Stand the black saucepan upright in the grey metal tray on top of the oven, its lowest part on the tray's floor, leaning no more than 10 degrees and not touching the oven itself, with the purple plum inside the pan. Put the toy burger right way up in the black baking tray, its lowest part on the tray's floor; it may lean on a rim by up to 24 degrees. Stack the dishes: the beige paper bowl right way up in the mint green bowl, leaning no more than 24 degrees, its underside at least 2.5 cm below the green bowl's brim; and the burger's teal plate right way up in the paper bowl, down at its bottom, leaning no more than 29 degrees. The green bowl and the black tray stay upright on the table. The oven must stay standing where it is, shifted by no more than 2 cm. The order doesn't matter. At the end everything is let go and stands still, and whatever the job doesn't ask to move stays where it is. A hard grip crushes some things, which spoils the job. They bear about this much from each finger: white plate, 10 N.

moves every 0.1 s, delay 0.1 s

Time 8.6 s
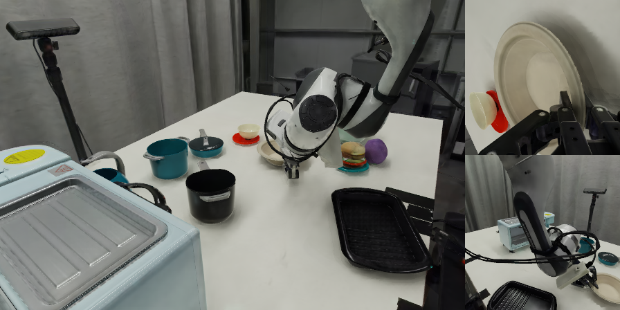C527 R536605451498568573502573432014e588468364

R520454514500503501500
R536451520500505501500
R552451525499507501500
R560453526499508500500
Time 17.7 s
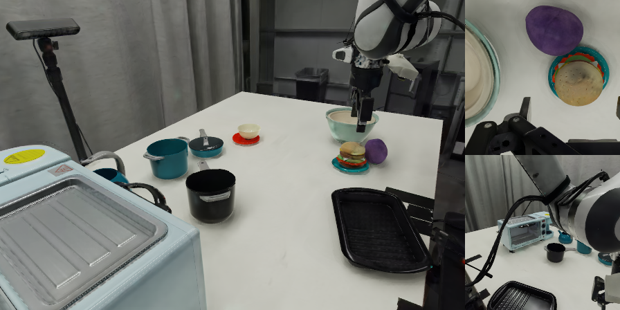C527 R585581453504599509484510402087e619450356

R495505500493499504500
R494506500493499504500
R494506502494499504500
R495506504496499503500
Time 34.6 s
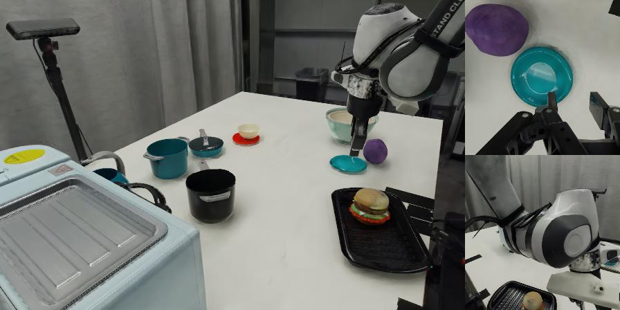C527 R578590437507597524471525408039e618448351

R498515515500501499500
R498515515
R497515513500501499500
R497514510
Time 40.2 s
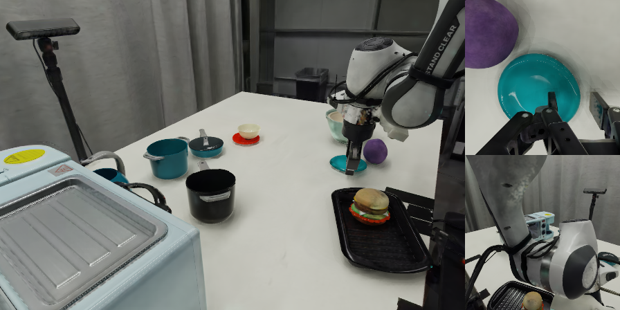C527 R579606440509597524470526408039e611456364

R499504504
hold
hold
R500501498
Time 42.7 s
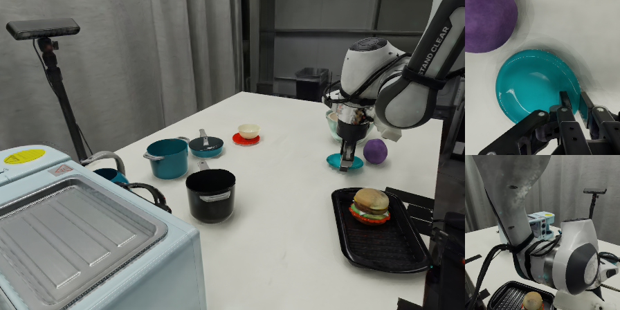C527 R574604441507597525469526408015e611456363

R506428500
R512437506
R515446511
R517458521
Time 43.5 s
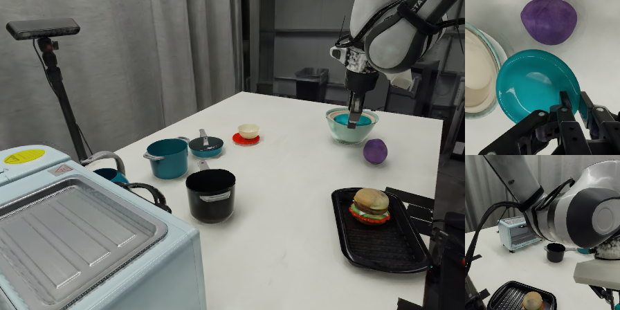C527 R581577453509596527469528409015e618448351

R513492546497499500490
R514498548497499500490
R514500550497499500490
R512501549497499501490
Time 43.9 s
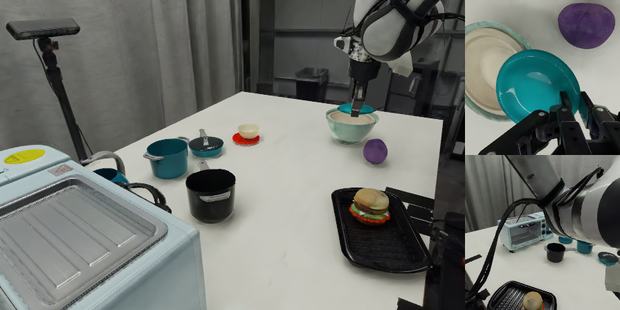C527 R587574465509596527469529409015e619450356

R507501537497499501490
R504500533497499501490
R503499528497498501490
R502498526497498501490
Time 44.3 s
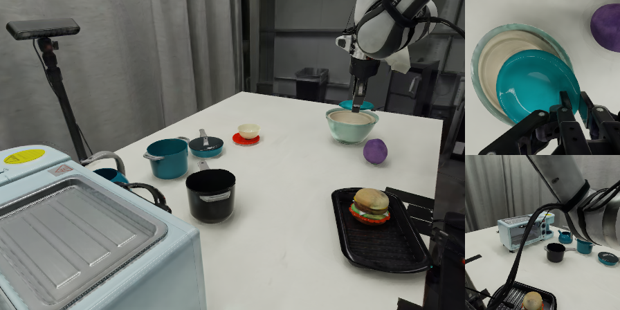C527 R591575475509596527469528409015e619454363

R503498524497499501490
R501498518
R500498515
R499498513
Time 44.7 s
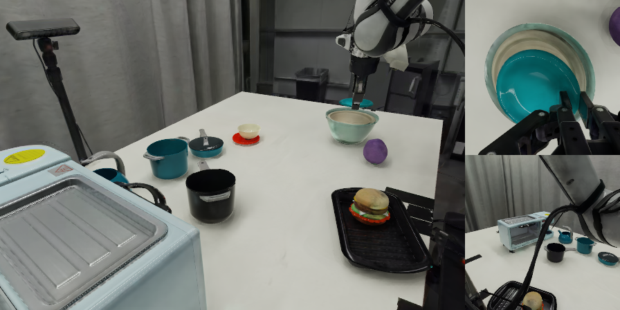C527 R593575481510596526469528409015e619456366

R499498512498499501490
R500498512
R500498512497498501490
R500498512497498501490
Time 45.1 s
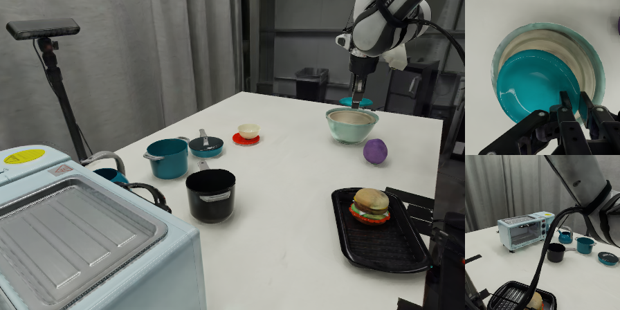C527 R594575484510596527469528409015e619457368

R499498510497499501490
R497498507498499501490
R496498504498499502490
R496497503497499502490
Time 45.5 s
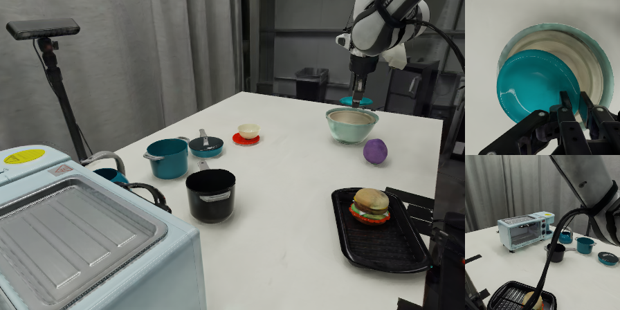C527 R594575486510596527469528409015e619458369

R496497503498499502490
R496497503498499501490
R496498502
R497499501
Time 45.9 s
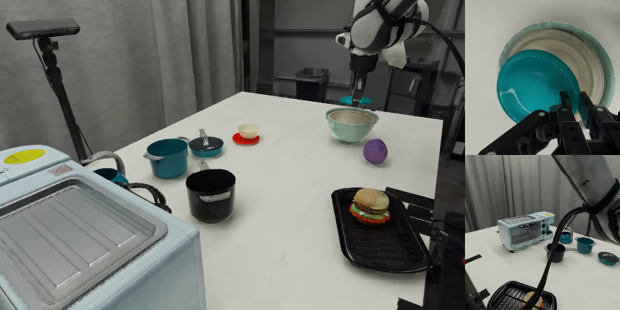C527 R594575486509596526469527409015e619459369

R497500500
R497500499
hold
hold
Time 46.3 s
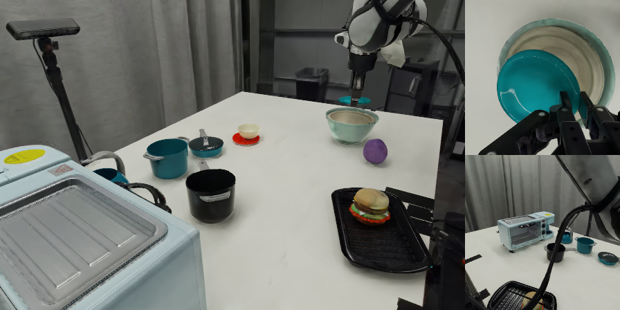C527 R593575487509596525470526408015e618459370

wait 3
R500504505
R499508509
R498517510
R498524510
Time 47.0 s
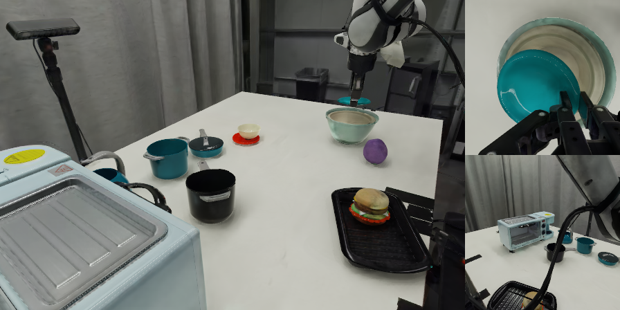C527 R593575487509597525470526408015e618460371

R498532508
R499535507
R499532506
R500528506
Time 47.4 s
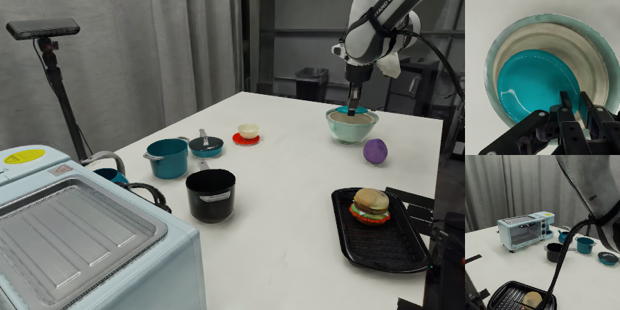C527 R593584488508597522470524408015e618463375

R501517505
R502508504503500500490
R502501504503500499490
R502498504503501499490
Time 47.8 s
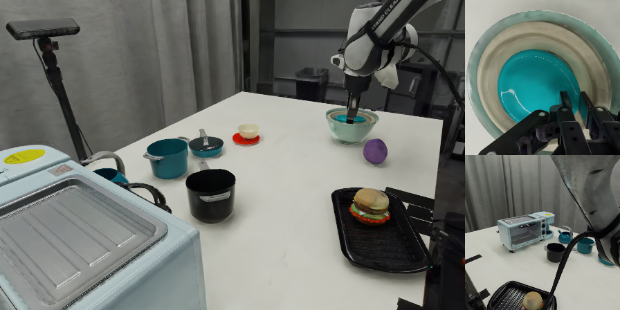C527 R592590487508597522470523407015e617466377

R502498504503501499514
R502498504503501499508
R502498504503501499508
R502498504503501499500
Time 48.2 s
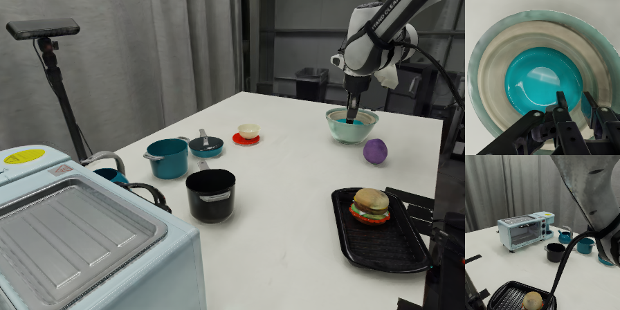C527 R592590488508597522470523408022e617466378

R502499503
hold
hold
R500501498
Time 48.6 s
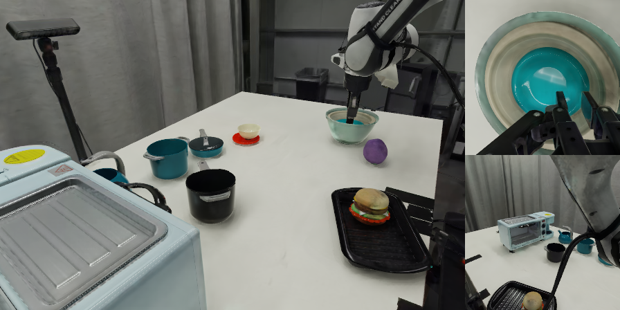C527 R593589489508597524469526408022e617466377

R500501498
R501501498
R502489497
R502476495
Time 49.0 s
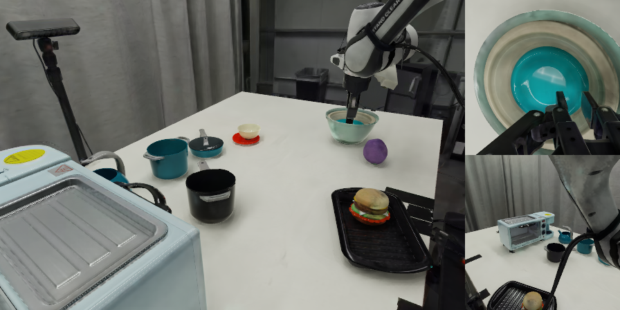C527 R593590489509597525469526408022e616466377

R505468485499498500500
R509463473498498501500
R514472457495496501500
R518481446494495501500
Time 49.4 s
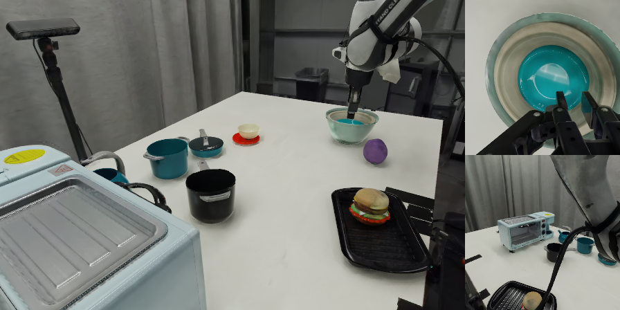C527 R594584488509596526470528409022e617463374

R518490441493495502500
R516494441493495502540
R512495447494495503540
R509494455496496503540
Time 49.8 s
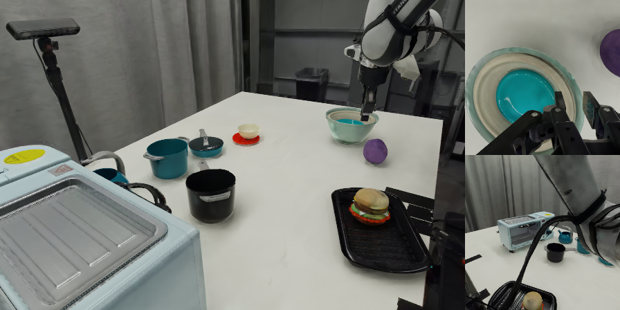C527 R599582475509597521473523407030e620456366

R507494462497496503540
R505493469498496503540
R503493476498497503534
R502493480498497503525
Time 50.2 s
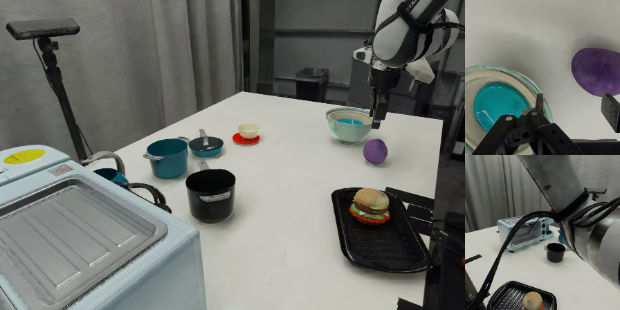C527 R602583465507598519475520405067e622452361

R501493483499497503516
R501493485499497503507
R501493485499498502500
R501493485499498502500
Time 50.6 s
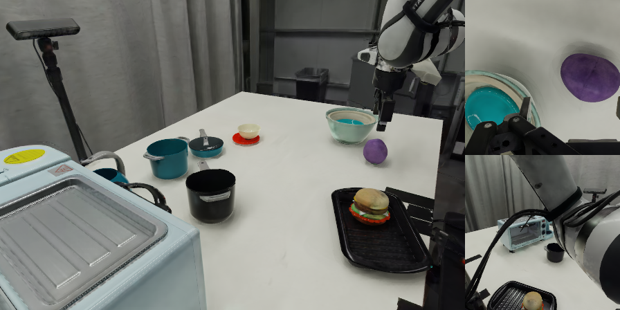C527 R603583461507598518476519405087e623451359

R501492486499498502500
R500492489499498502500
R499492492499498502500
R498492494499498503500
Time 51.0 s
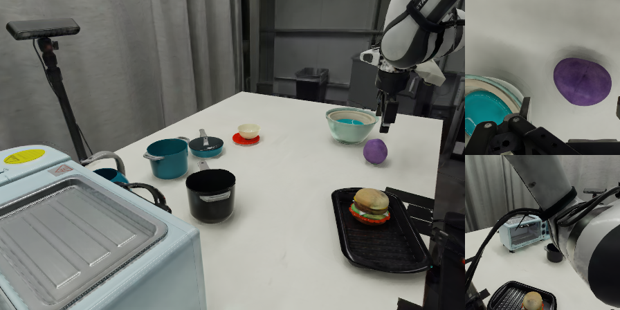C527 R604583459507598517476518405087e623450357

R498493495499498503500
R498493496499498502500
R498493496
R499493497
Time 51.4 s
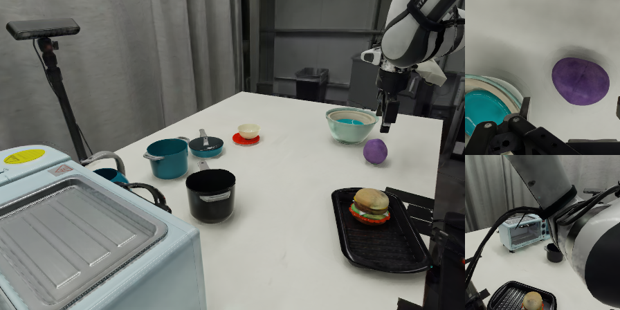C527 R604583458506598517477518404087e623450356

R499495497
R500497497
R501499497
R501500498
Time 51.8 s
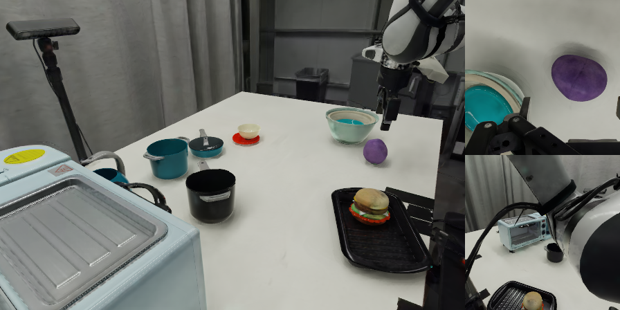C527 R604581458504598517477518404087e624449355

hold
hold
hold
hold
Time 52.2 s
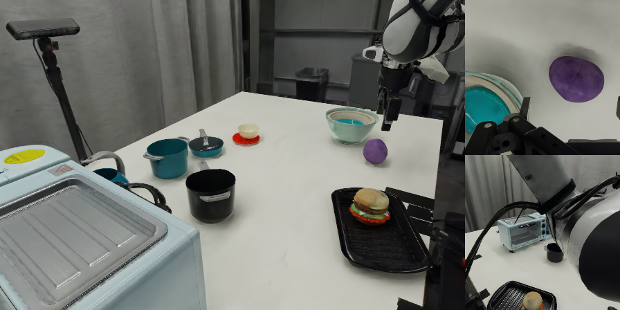C527 R604581457504599516478517404087e624449355

hold
R497507501
R495513501
R495522500
R495530501
R495542503
R496551504
R497549505
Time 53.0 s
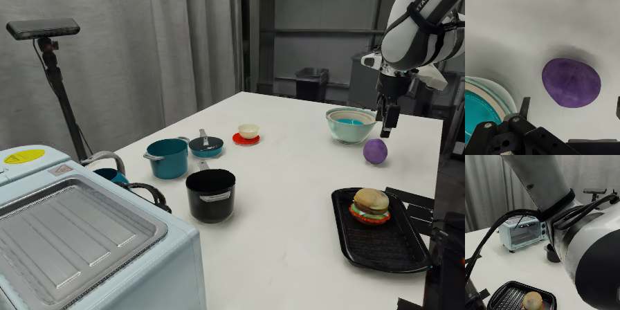C527 R603587456504599515478515404087e623451358

R498544506
R499536507
R499524507503501499492
R499515506503501499492
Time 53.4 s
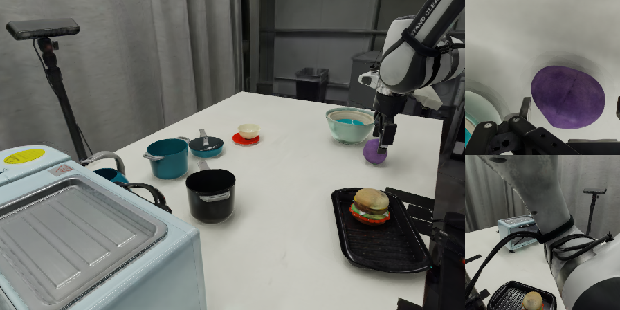C527 R603598454504599514478515404086e622455365

R499509507503500499487
R499506507503500499493
R499506506503500499495
R499506506
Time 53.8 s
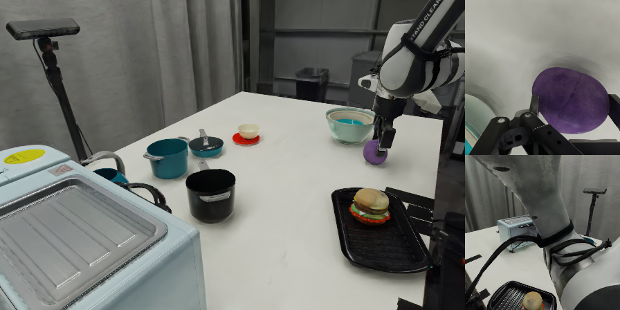C527 R603600455504599514478515404072e622455366

R499507506
R499507505
R499506503
R500504502
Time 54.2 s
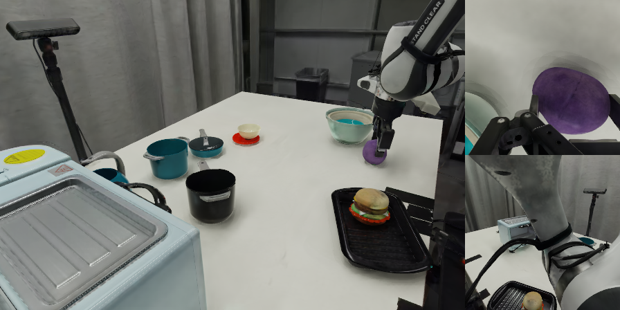C527 R603600456504599516478517404072e621456366

R500502502
hold
R500499502500500500465
R500499501500500500465
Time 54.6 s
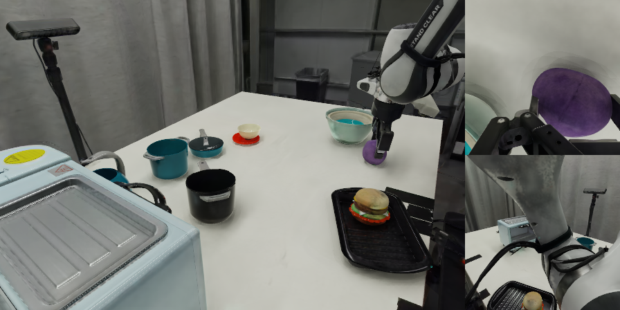C527 R603601456504598517478518404070e621457367

R500499500500500500469
R500500500500500500479
R500500499500500500488
hold
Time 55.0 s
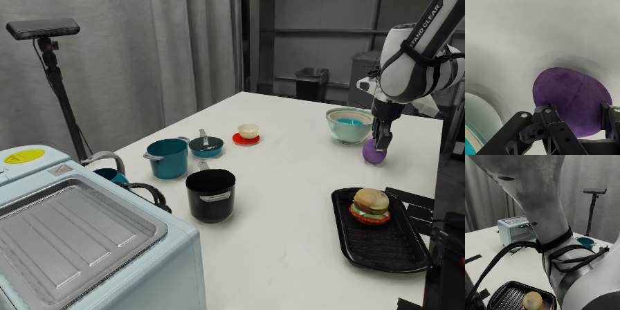C527 R603601456504598517478518404040e621457367

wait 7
R499487499
R498475498
R491463495499502500500
R484454490499503500500
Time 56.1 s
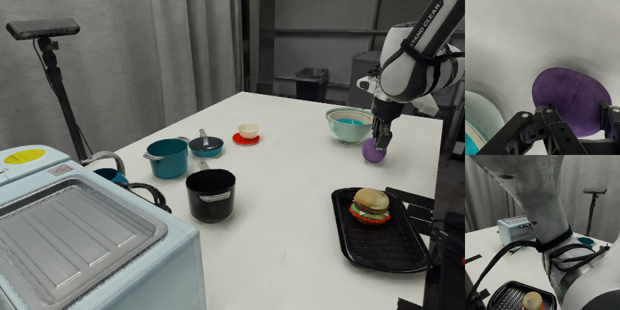C527 R602600457504598518478518404039e621456366

R472454482498506501500
R464459476497508502500
R460466472496509502500
R460472469496510502500
